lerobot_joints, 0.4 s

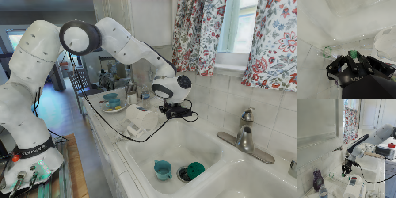R joints -20 41 8 -98 49 129 -117, 680 -21 81, 19 62 -76, -94 34 4, 29. Camera 171 -684 532, 46 80 -39, 85 -52 -8
{"j1.pos": -19.7, "j2.pos": 40.8, "j3.pos": 8.1, "j4.pos": -97.6, "j5.pos": 48.7, "j6.pos": 129.4, "j7.pos": -117.5, "grip.pos": 33}

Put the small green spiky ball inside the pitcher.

{"j1.pos": -26.3, "j2.pos": 43.5, "j3.pos": 8.2, "j4.pos": -93.9, "j5.pos": 45.6, "j6.pos": 118.0, "j7.pos": -126.6, "grip.pos": 0}
